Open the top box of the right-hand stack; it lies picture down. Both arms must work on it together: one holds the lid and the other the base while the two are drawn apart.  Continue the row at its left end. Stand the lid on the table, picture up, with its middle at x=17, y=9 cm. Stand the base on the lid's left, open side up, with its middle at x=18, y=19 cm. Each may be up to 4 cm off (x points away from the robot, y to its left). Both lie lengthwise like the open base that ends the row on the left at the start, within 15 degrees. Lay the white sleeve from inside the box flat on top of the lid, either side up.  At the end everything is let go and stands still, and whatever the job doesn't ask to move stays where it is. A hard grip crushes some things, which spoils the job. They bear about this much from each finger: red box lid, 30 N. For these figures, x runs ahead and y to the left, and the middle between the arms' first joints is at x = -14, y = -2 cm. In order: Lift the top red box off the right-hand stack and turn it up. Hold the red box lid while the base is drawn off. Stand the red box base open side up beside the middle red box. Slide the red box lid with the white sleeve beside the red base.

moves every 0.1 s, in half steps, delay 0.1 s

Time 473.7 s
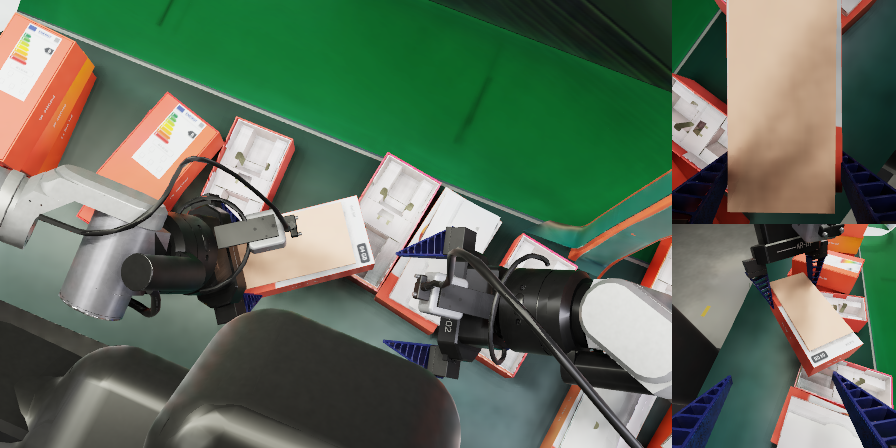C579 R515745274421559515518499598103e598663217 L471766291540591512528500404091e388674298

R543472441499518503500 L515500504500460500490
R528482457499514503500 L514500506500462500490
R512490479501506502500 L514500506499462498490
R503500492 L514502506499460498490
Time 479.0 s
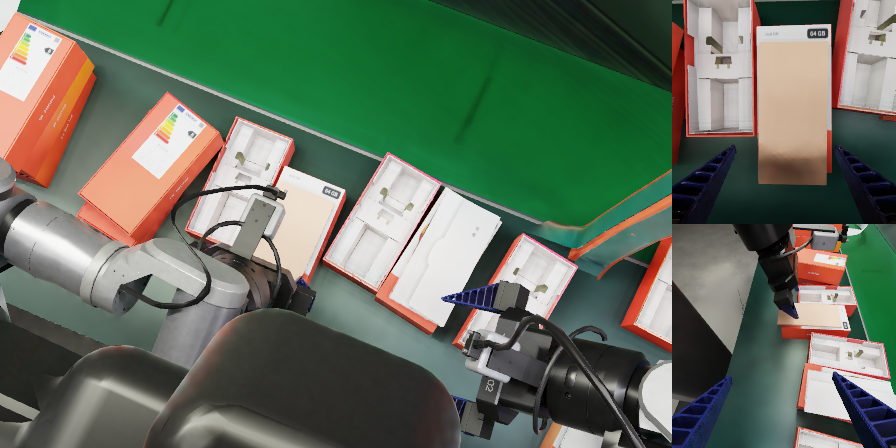C579 R523740263422557525530499595103e600654198 L474769292516591538592500461099e405703292

L498462528
L501478515
L498492505e504486513
L500494504e506488513
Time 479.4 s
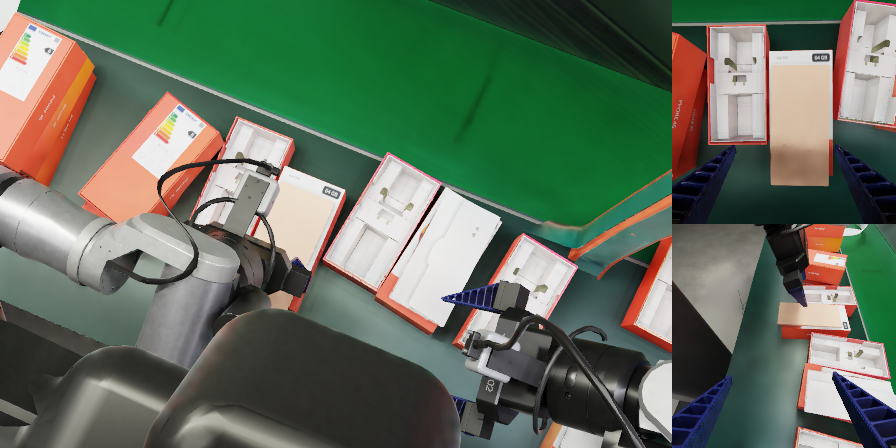C579 R523740263422557525530499595103e600654198 L473763296517591538592500461099e403699295

hold
hold
hold
hold
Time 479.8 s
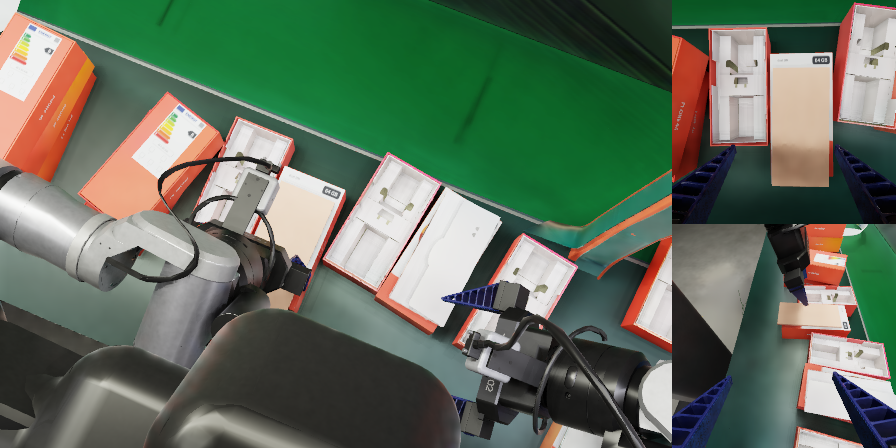C579 R523740263422557525530499595103e600654198 L473762296517591539592500461099e404697296

hold
hold
hold
hold
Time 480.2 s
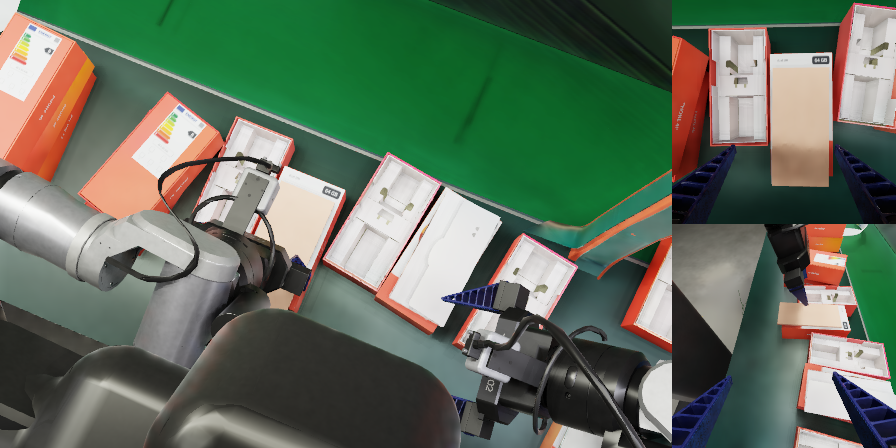C579 R523740263422557525530499595103e600654198 L474762296517591539592500460099e404697297

hold
hold
hold
hold
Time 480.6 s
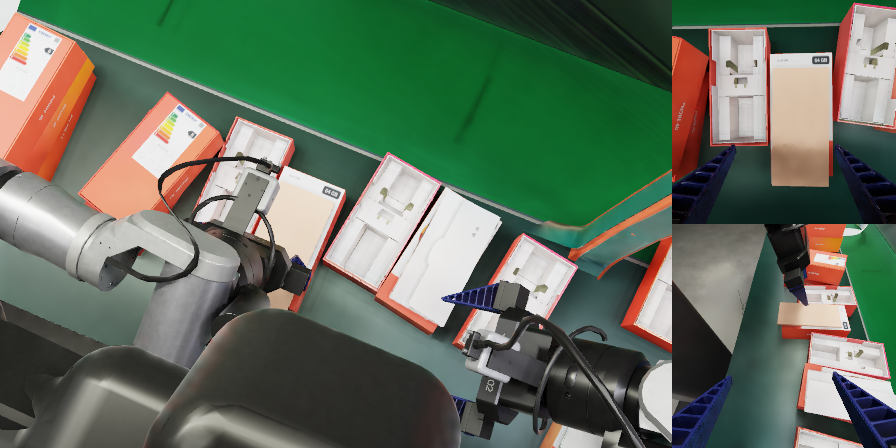C579 R523740263422557525530499595103e600654198 L474762296517591539592500460099e404697297

hold
hold
hold
hold
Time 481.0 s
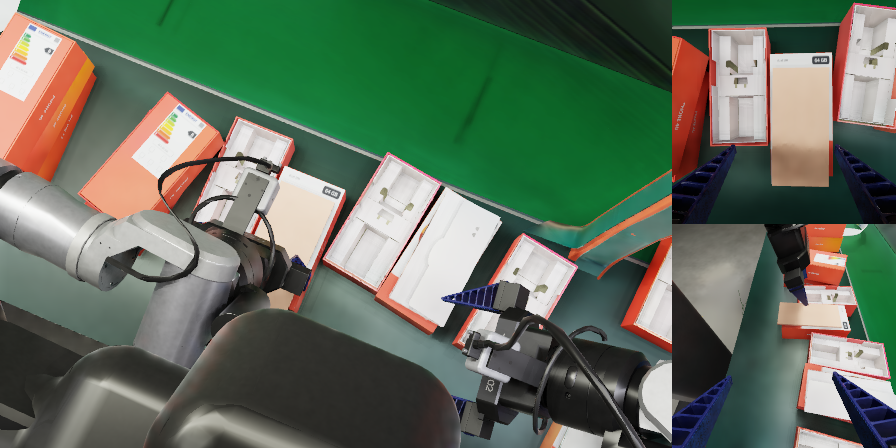C579 R523740263422557525530499595103e600654198 L474762296517591539592500460099e404697297

done
